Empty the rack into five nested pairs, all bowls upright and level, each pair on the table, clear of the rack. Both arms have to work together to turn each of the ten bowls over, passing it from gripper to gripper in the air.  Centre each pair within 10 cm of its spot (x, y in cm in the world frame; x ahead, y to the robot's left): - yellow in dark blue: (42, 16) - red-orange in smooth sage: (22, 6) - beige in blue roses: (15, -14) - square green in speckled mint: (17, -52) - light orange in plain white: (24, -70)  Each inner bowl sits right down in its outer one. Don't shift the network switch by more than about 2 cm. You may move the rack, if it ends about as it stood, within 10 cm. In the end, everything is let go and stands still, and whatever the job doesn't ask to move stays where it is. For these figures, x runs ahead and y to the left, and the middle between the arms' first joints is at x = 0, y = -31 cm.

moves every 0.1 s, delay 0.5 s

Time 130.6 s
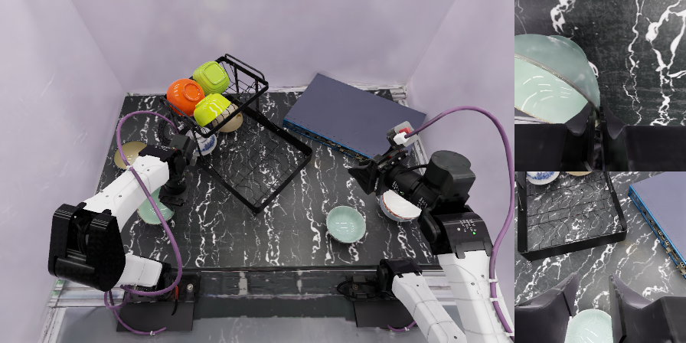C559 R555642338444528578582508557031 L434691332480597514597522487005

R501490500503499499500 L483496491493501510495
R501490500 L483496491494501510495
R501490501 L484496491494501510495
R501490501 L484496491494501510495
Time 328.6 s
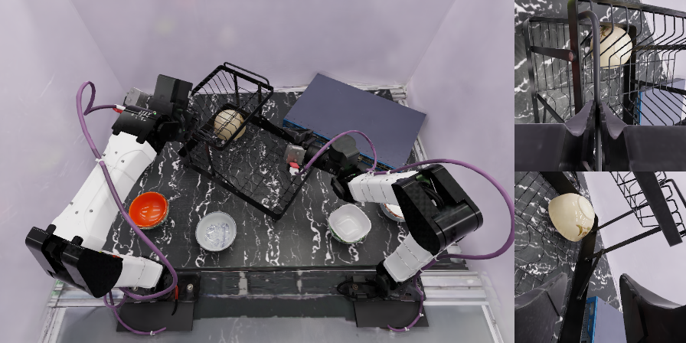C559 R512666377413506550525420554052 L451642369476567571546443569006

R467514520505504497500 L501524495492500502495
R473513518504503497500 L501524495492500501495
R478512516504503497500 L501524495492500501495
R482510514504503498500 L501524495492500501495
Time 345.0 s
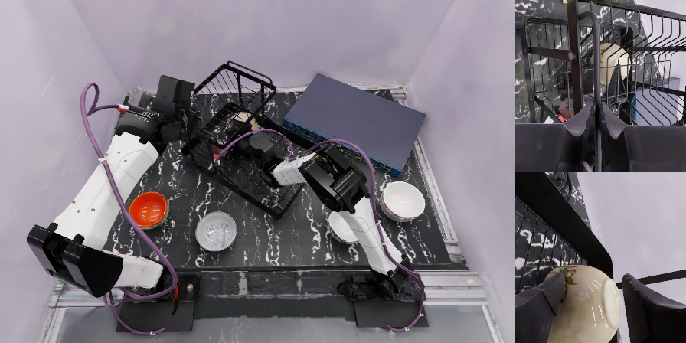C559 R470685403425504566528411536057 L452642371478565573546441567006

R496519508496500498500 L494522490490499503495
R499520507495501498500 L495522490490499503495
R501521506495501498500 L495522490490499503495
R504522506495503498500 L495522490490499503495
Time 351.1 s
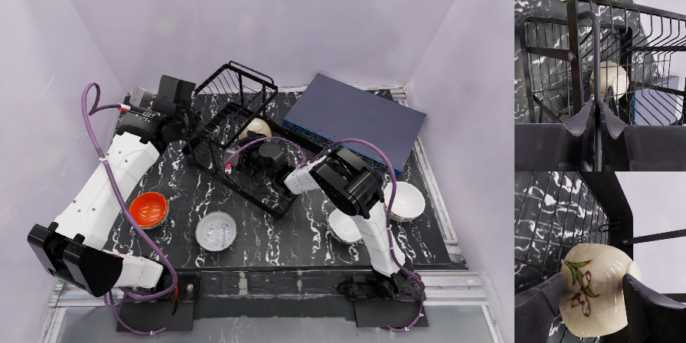C559 R485693395435520573521412543058 L453642371479565573546441566006

R494477490502498504500 L492522488490498503495
R494477490502498504500 L492522488490498503495
R493477491502498504500 L492522489490498503495
R491478493503497505500 L492522489490498503495
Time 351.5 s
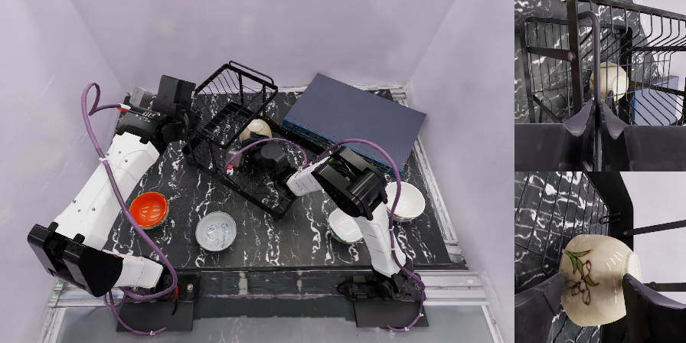C559 R487693394437521575521412543058 L453642371479565573546441566006

R490478496504496505500 L492522489490498503495
R490482497504496504500 L492522489490498503495
R491487498503497503500 L492522488490498503495
R493491499503497503500 L492522488490498503495
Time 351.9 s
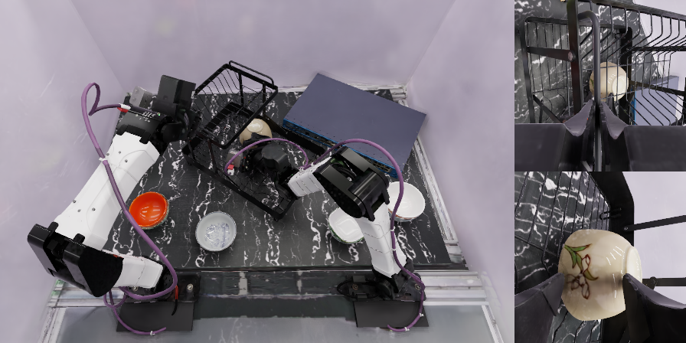C559 R489693393438523575521412543058 L453642371479565573546441566006

R495493500502498502500 L492522489490498503495
R497493501502498502500 L492522489490498503495
R498496501 L492522489490498503495
R499497501 L492522488490498503495
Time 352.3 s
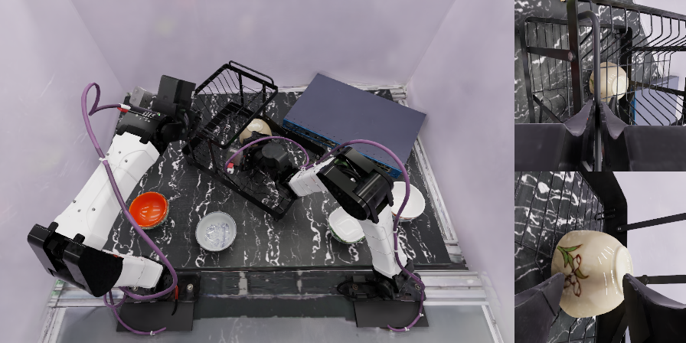C559 R489689393438521576522412543058 L453642371479565573546441566006

R500498501 L492522489490498503495
R501499502 L492522489490498503495
L492522489490498503495
R507496498498501506521 L494515492493499502495
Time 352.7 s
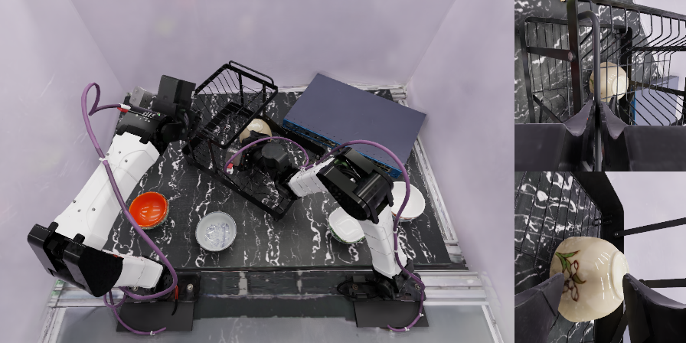C559 R487688392437519575523412542058 L453642371479565573546441566006

R514494495495500513521 L497509495496499501495
R519491494491501520516 L498504498498500501495
R522490496489501524500 L499500500500500500495
R521490502487502526500 L499500499500500500514
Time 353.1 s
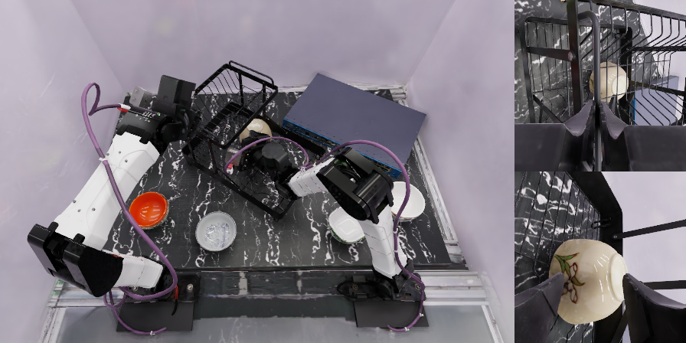C559 R487687392436518574523412542058 L453642371479565573546441566006

R518492503486502527500 L499501498499500500507
R514495503484501527500 L499501498499500500521
R513496503483501527500 L498494501501499500512
R512496504483501527500 L498492500502499500521
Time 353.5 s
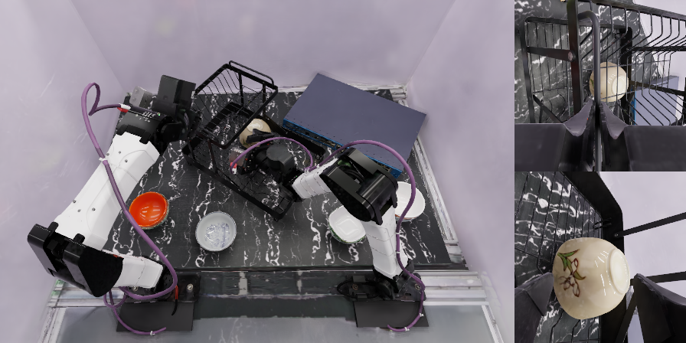C559 R489686390434515573532417546078 L453642371479565573546441566006

R512496505483502527500 L498485501505499499511
R512498506482502526500 L497480498505499499510
R511499506482502526500 L497476497506499498500
R511502508481502526500 L497469493507499498500
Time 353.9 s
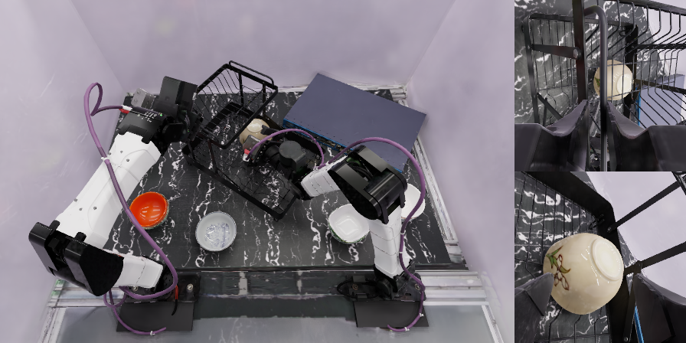C559 R494682391433508574550431552078 L453644371479567572547443567017

R510502510482502526500 L496461489508498498500
R506505511482502526500 L495458487510506501496
R503508512481501526500 L493458487513512503500
R500510510486501519500 L490461488516518506490
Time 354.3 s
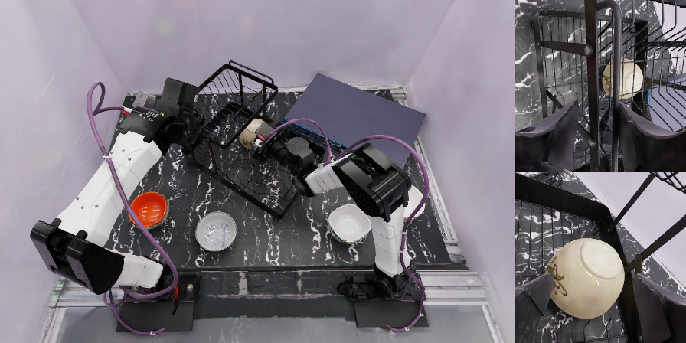C559 R497679394434501575567457560078 L453646369478570568548447570039

R499514508490501512500 L490467488517522509493
R500518506493501505500 L489473489516523511495
R501518506495501502500 L492473493517524511500
R501518506496501500500 L495471496519525510500
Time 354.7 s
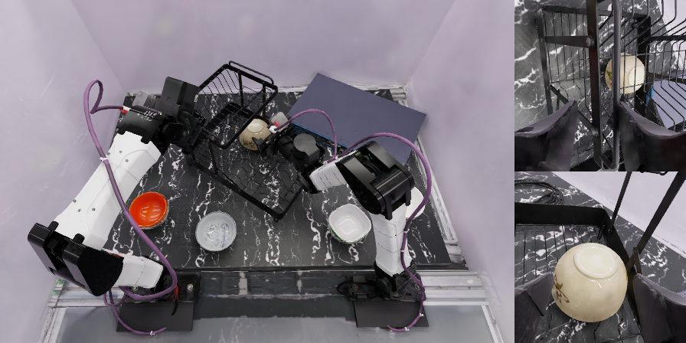C559 R499677396436496577576484563078 L454643366480570569551448568038

R502518506496501499500 L495471496520526510500
R502517505496501499500 L496471495522526510500
R503511504 L497470495523526510500
R502504503 L499471494523526510500
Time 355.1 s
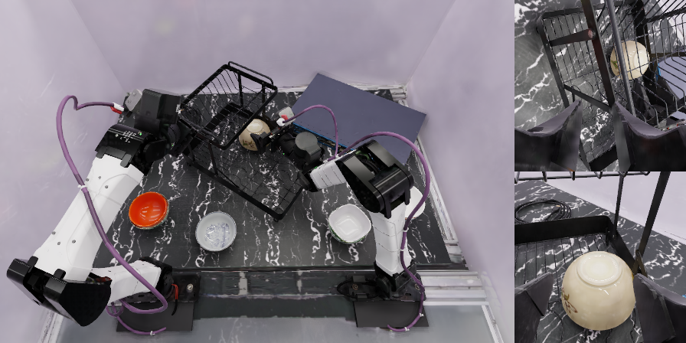C559 R499676397436493577577499564078 L451641359490565576568449553030

R501501502 L500471494524526510500
L501473492524527511500
R500502500 L502474490524527511500
R500502500 L503474489525527512500
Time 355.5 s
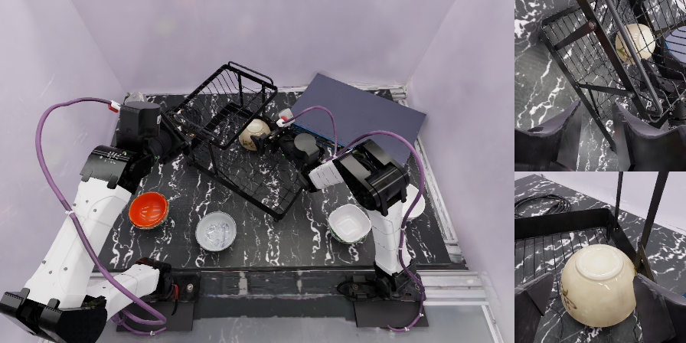C559 R498679397437495577577501563078 L449641356501560580582453534030

R500502499 L505474488525527512500
R500502499 L506476485526527513500
L506477484526527513500
L507479482526525512500
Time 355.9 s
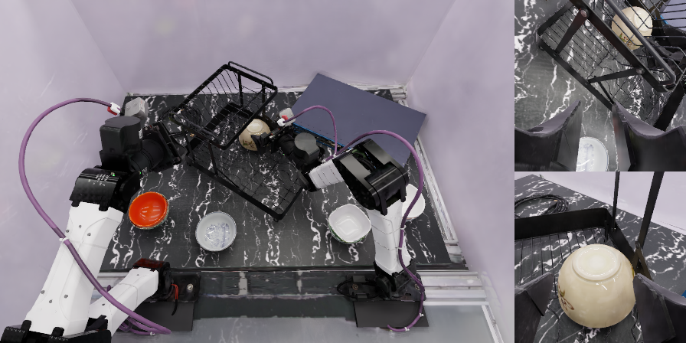C559 R499679398437495578578502563078 L447642350517552584592460506030

L507479483525523511500
L508480485523520510500
L507478492519515507500
L506478494517512506500
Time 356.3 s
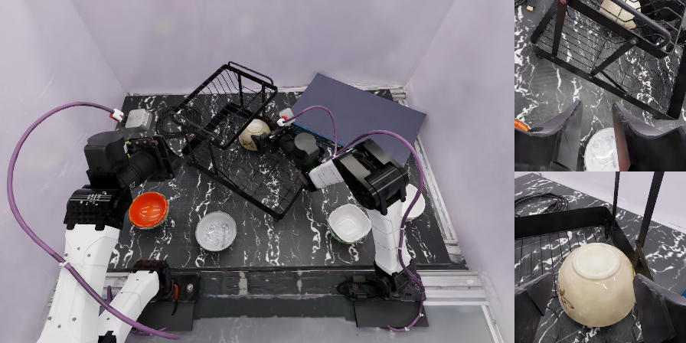C559 R499680398437496578578502563078 L447643344532545583593470480030

L505482495514509505500
L503484494514508504500
L502484492513507504500
L502485492513507504500
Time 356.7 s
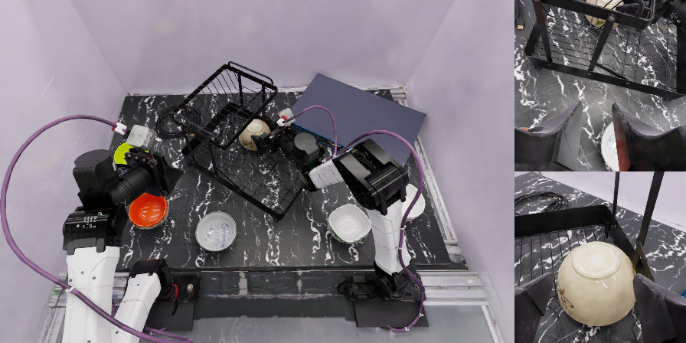C559 R499680398437496578578502563078 L448643338545536582589483459030

L503485492512507504500
L503486493511506503500
L502485496510504502500
L501485499509503502500
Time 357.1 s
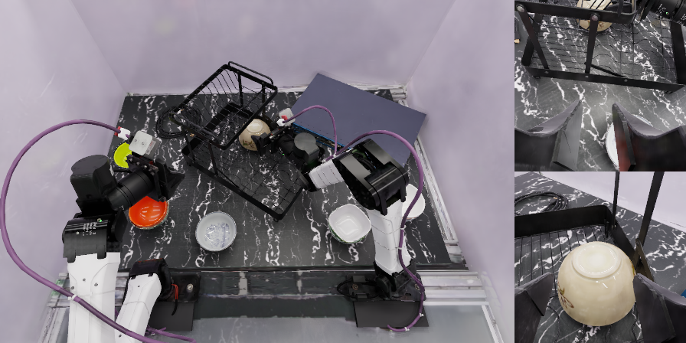C559 R499680398437496578578502563078 L449642336550533580586490450030

L500485500508502501500
L500485501508501501500
L500484501508501500500
L500485501508501501500
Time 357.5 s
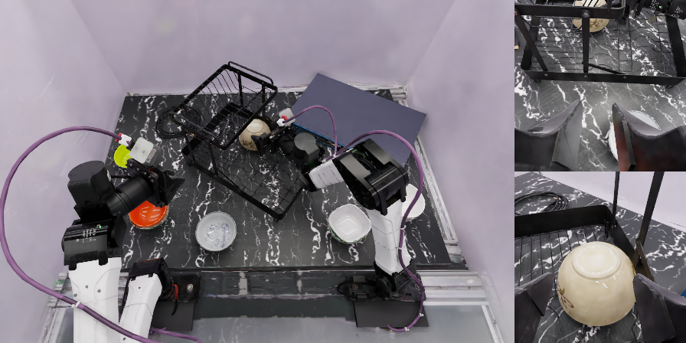C559 R499680398437496578578502563078 L450642333554531578583494445030

L500486502507500501500
L500489503505500501500
L500492502503500500500
L500494501
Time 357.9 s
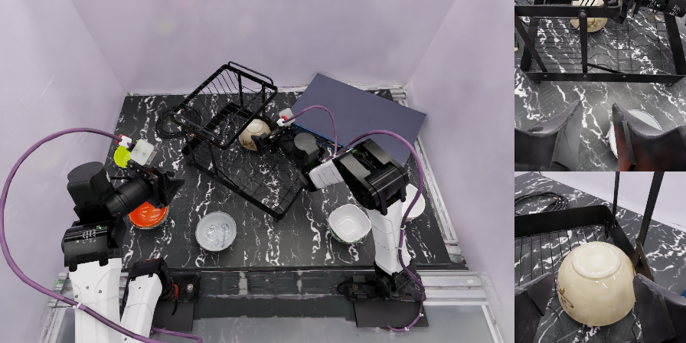C559 R499680398437496578578502563078 L450642333555530578583495444030

L500496500
L500497500
L500497500
hold
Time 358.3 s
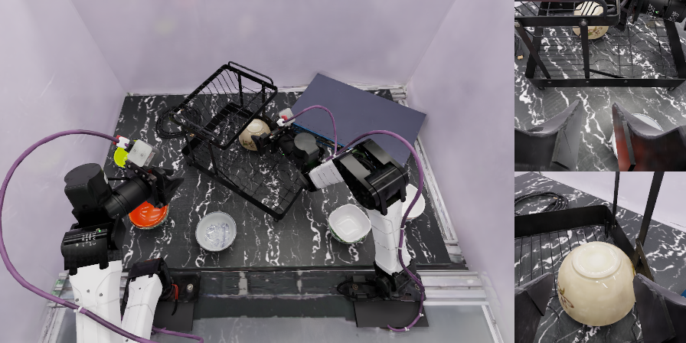C559 R499680398437496578578502563078 L450640333555527579582499443030

hold
hold
L500502500
L500502500
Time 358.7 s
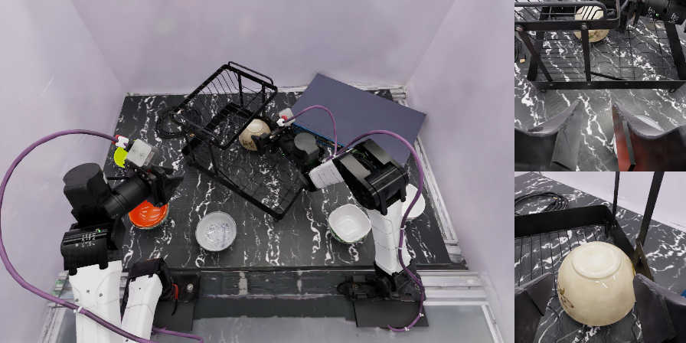C559 R499680398437496578578502563078 L450639333555526579582500443030

L500502500
L500502500
L500502500
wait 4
R495502508501500500495 L502502502
R489503515502500500495 L504502503500501500500
R483506523 L506503506
R480511528502500501500 L507503509501501500500
R483519524 L508503511502501499500
R488523519 L508505513502501499500
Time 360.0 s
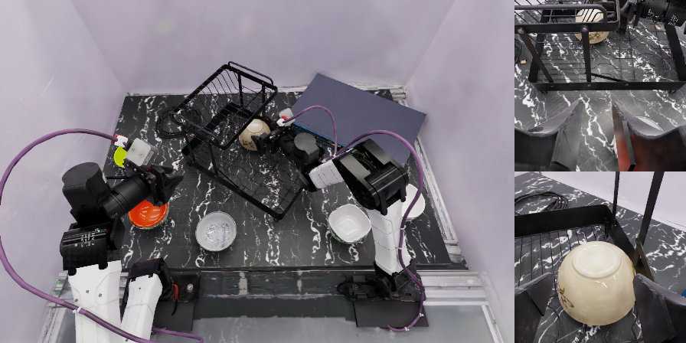C559 R499680398437497578578502563078 L450638333555525579582500443030

R492520512 L510507513
R495514509 L512506512502500499500
R496511507 L513506511503500499500
R496510506 L511505510503499499500
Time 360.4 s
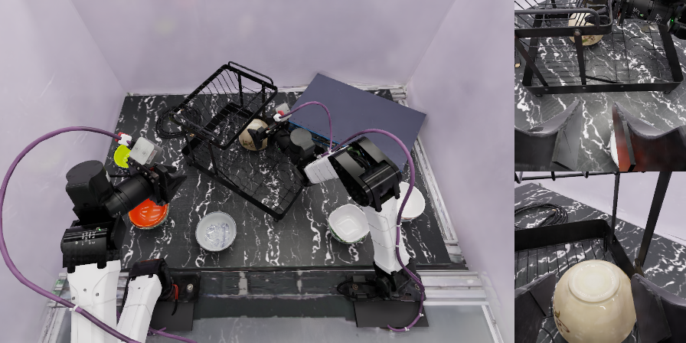C559 R495679404437492577578501563074 L453638334558525577580499440030

R496509506500500499494 L511504509504499499500
R497510506500500499494 L512503508504499498500
R497510506500501499491 L513504507504499498500
R497509505500501499495 L513504506504498498500
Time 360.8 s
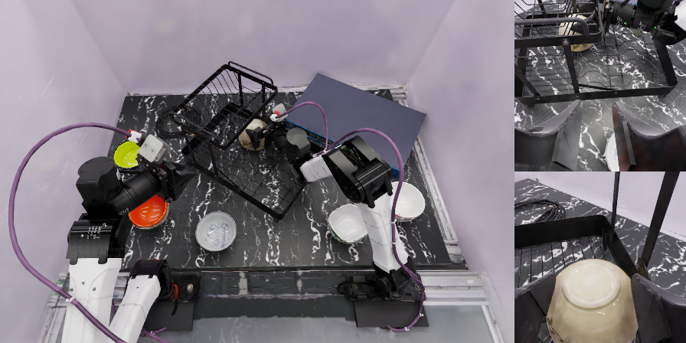C559 R494682406437493577578501563074 L457639336562524575577498436030

R499505502500500499488 L512503504505498498500
R500504501499501499491 L512502504505498498500
R502504501499501499480 L510501503505497498500
R501504500499501499484 L511500502506498498500
